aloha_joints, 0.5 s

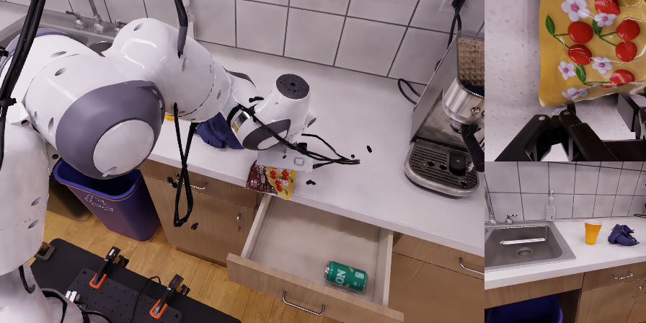R joints -27 29 3 -112 16 151 -55, 616 -248 199, 23 8 -97, -27 96 1, 48. Camera 3 -385 942, 59 24 -77, 38 -92 0
[-0.466, 0.509, 0.057, -1.959, 0.287, 2.635, -0.963, 0.55]

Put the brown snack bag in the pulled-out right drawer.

[-0.476, 0.473, 0.066, -2.022, 0.292, 2.682, -0.945, 0.55]
